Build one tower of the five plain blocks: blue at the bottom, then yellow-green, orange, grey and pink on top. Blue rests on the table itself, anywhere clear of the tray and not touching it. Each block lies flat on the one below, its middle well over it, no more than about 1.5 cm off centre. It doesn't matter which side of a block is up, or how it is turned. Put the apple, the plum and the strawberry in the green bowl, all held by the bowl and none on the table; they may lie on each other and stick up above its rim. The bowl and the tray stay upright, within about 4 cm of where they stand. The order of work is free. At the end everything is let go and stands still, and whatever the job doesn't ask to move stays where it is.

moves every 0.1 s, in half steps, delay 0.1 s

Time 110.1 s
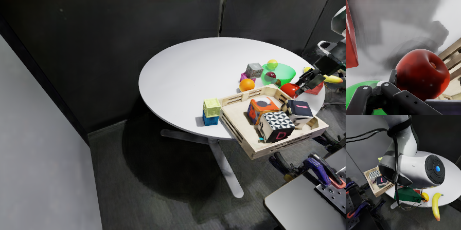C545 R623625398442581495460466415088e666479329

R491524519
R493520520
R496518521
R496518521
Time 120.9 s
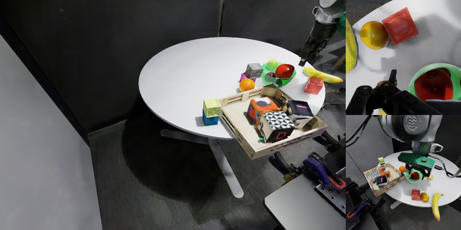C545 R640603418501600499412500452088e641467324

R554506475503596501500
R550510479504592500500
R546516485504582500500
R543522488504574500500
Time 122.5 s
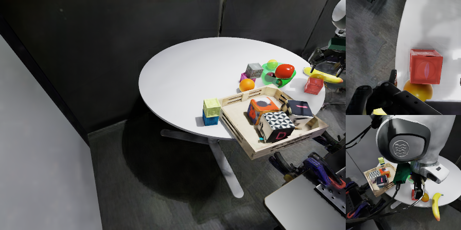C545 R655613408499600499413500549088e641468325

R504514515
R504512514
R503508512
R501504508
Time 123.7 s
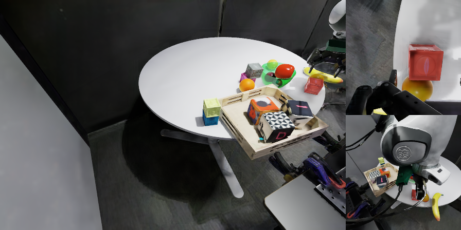C545 R656616411499600500413499549088e640470328

R498496496
R498498496
R498496496
R498498496
R498496496
R498496496
R500498496
R499512498
R498528501
R498552501
R498574505
R499584509
R498586512
R498572516
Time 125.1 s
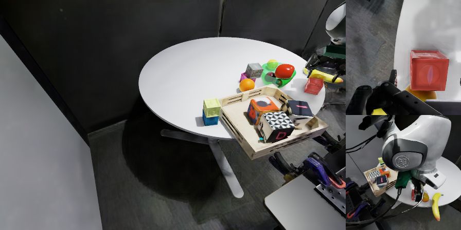C545 R655622409499600499413500550088e641472331

R498556520
R499538522
R497524523
R496518521
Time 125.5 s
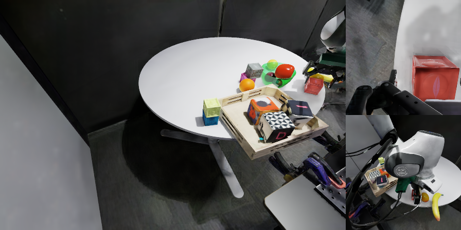C545 R656628409500600499413501549088e641476334

R497516519
R496518517
R496518517
R497518514
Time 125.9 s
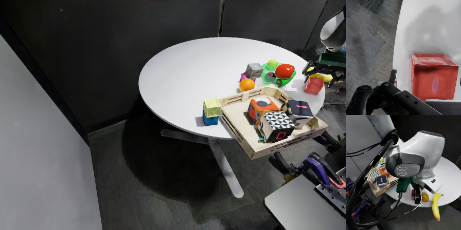C545 R655628410500600499413500549088e641476335

R500514511
R502508506
R503502503
hold
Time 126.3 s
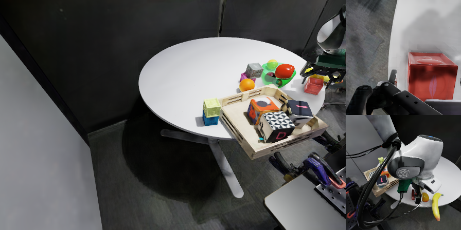C545 R655631411500600500413500549088e641478336

R502496499
R499496498
R498496496
R498496496
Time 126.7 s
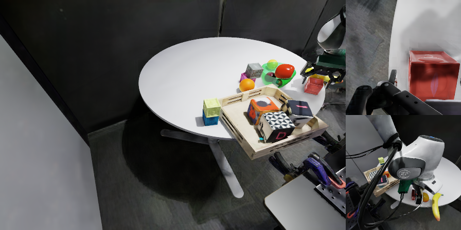C545 R655631412499600500413499549088e641478337

R498496496
R498496496
R498496496
R500496496
R500496496
R500496496
R500496496
R500496496
R500496496
R500496496
R500498496
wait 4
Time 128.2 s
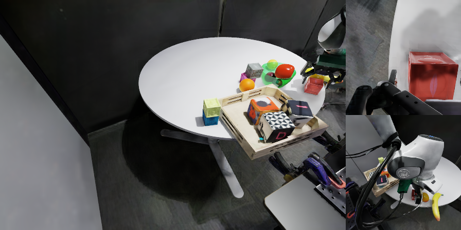C545 R655630411499600500413499549088e641478336

hold
R500500500499500498460
R500500500499500498460
R500500500499500498460
R500500500499500498460
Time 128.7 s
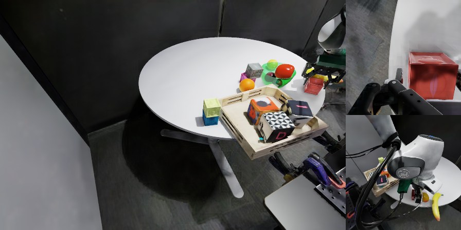C545 R655630411499600500413499549069e641478336

R500500500499500498460
R500500500499500498460
R502502499499500498460
R502502499497500499460
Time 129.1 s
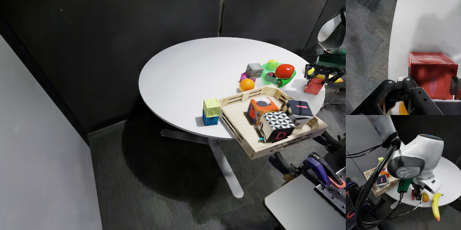C545 R655630411499600500413499549046e641478336

R504502500497500499460
R504502500
hold
hold
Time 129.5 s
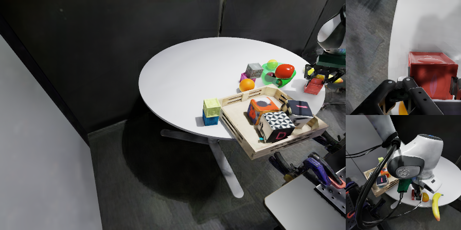C545 R655630411500600500413500549046e641478336

hold
R501486502
R500468504
R500434504
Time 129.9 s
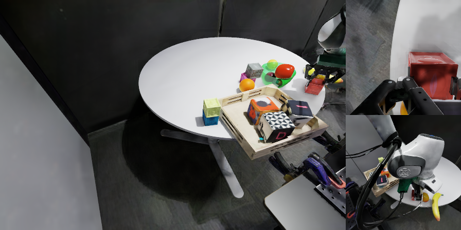C545 R655630411500600499413501549046e641477335

R495400504
R485382500
R473374494503498501490
R437382475503494501490
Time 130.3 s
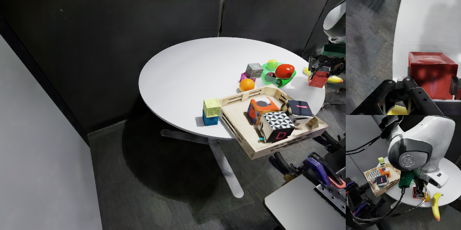C545 R656619412500600498413501549046e640472330

R405394460503490501490
R368410446503486501490
R344422436503482501490
R331434431503478501490
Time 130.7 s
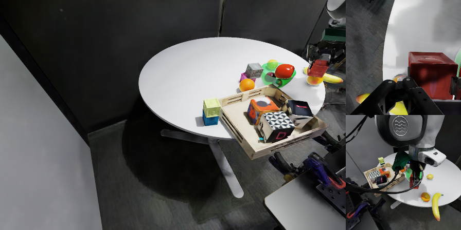C545 R643604410501600498410501544046e636464320

R329442430503476503490
R331448431503476503490
R335452434503474503490
R337458435503474501490
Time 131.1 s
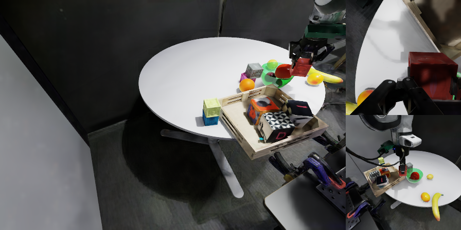C545 R617596401500600498406501533046e630458310

R336462438503472501490
R334466438503472501490
R332470439503472501490
R333474441503474501490
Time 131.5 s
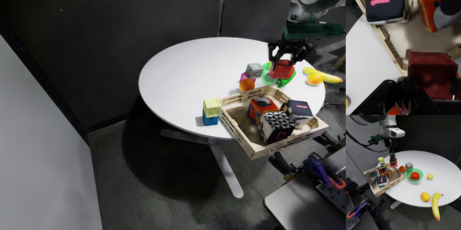C545 R592592392500600498402501519046e625456304

R332476444503474501490
R333480450503474503490
R330484453503474503490
R337492459501478502490
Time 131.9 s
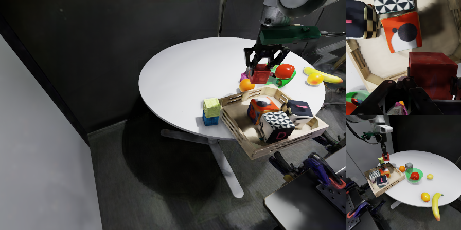C545 R568589382501600499400501506046e621456301

R340502462499480503490
R350512471499484503490
R358520474499486503490
R374530480499488503490
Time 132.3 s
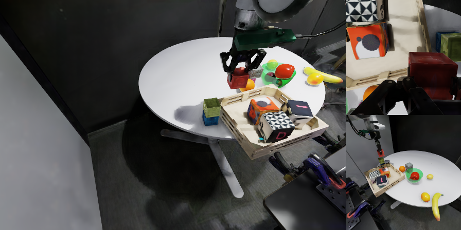C545 R547587374501600501400501495046e615457302

R384538482497490503490
R408552489497492503490
R430562495497494503490
R451564502
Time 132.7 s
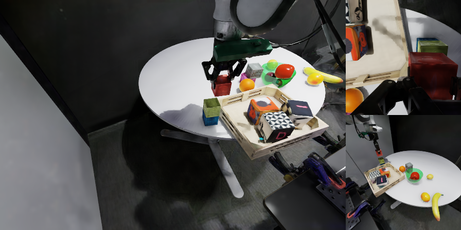C545 R534592370502600500401502490046e609461306

R463562505
R466550508501498506490
R469538509501500508490
R469524509503500507490
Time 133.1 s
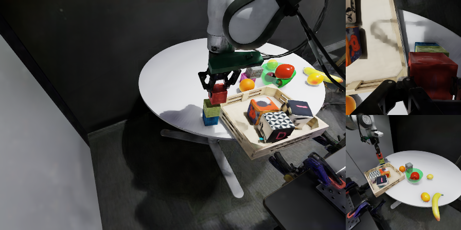C545 R532600370503600498401503489046e606465310

R471514508503500507490
R473508509503500507490
R473506507503500507490
R473506507503500507490
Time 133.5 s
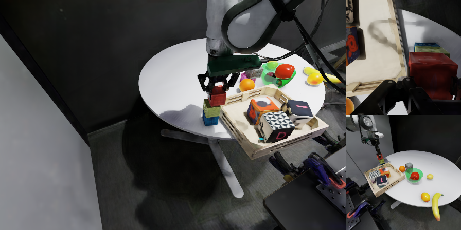C545 R532601370503600499401503489046e605466312

R473506507503500507490
R478506505501500506490
R486506504
R493504503
